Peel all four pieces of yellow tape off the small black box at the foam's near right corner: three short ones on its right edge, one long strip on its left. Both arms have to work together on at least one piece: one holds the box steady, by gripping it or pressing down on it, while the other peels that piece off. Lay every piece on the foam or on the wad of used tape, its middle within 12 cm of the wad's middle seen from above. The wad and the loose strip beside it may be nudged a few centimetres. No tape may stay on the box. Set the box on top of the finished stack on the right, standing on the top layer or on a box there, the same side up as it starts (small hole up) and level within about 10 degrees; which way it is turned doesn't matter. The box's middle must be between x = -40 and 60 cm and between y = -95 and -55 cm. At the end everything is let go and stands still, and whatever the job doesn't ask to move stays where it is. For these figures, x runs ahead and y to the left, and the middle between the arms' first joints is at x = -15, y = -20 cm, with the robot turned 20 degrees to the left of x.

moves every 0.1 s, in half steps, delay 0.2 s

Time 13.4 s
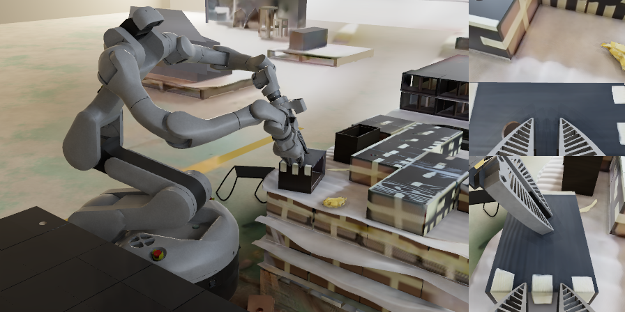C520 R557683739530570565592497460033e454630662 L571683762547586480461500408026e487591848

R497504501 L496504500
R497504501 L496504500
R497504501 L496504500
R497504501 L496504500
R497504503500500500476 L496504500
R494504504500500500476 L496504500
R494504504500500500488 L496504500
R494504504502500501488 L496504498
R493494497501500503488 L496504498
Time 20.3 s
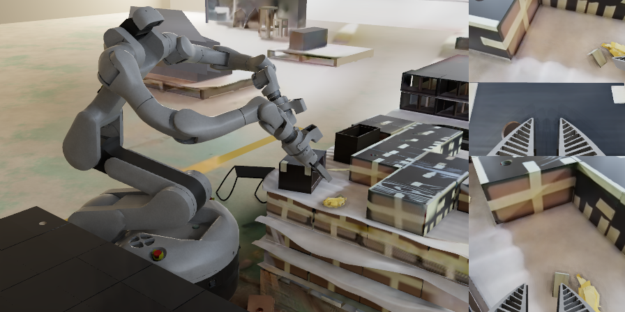C520 R584689722561573531547499412033e459628669 L571683762547586480461500408026e487591848

R487472490500464496500 L496504500
R491472492500464496500 L496504500
R491472492500464496500 L496504500
R492472494500464496500 L496504500
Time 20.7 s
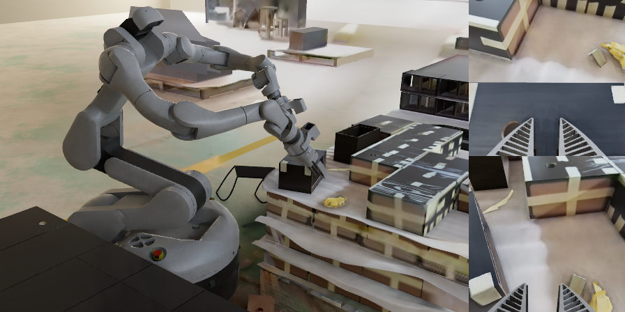C520 R579686723550572548570499428033e460622659 L571683762547586480461500408026e487591848

R493474497500464496500 L496504500
R494476499502464496500 L496504500
R492476503502464496500 L496504500
R483474508502478496500 L496504500
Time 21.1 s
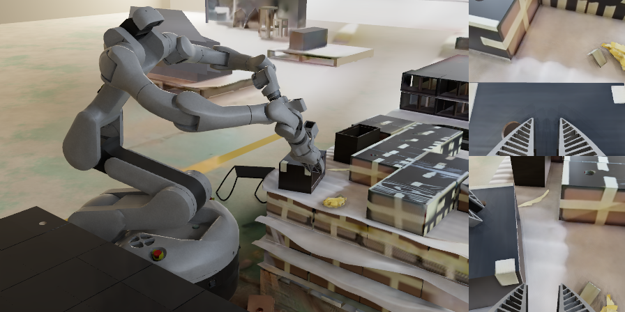C520 R575683723536571561587498450033e463616656 L571683762547586480461500408026e487591848

R475470517502490496500 L496504500
R480482511 L496504500
R484494513 L496504500
R480498520 L496504500
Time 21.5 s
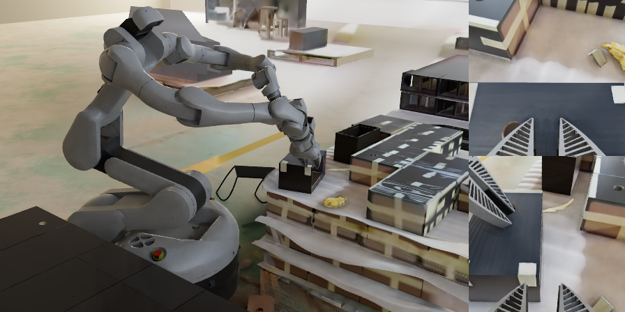C520 R570678726530570565592496461033e464613656 L571683762547586480461500408026e487591848

R479498524 L496504500
R487500514 L496504500
R496504509 L496504500
R502508510 L496504500
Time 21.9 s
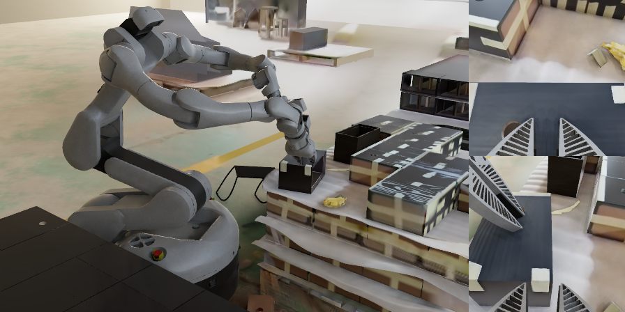C520 R567678729530570565592496461033e463615654 L571683762547586480461500408026e487591848

R504510511 L496504500
R504508511 L496504500
R503510508 L496504500
R503510508 L496504500
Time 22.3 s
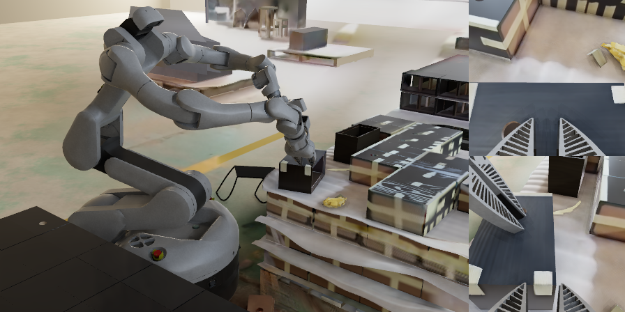C520 R568680731530570565592497460033e463615655 L571683762547586480461500408026e487591848

R503512508 L496504500
R502508505 L496504500
R501506503 L496504500
R502504501e500506509 L496504500
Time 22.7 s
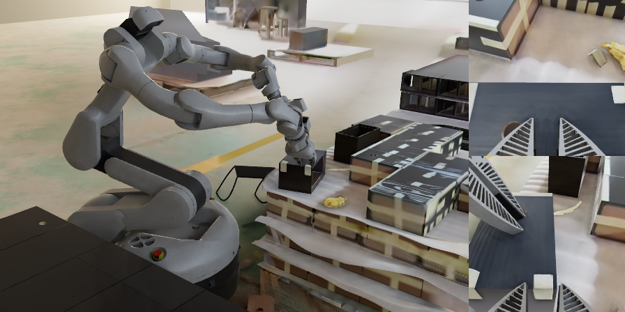C520 R568681733530570565592497461033e463616656 L571683762547586480461500408026e487591848

L496504500
L496504500
L496504500
L496504500
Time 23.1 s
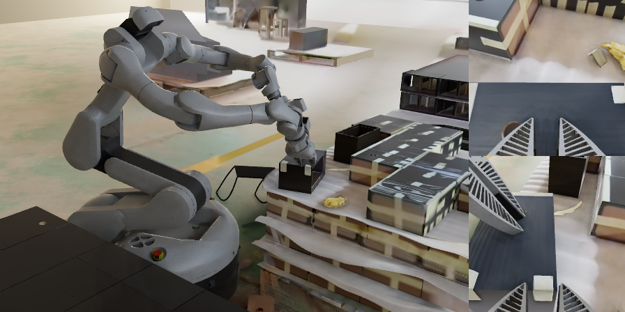C520 R568681733530570565592496461033e463616657 L571683762547586480461500408026e487591848

L496504500
L496504500
L496504500
L496504500
L496504500
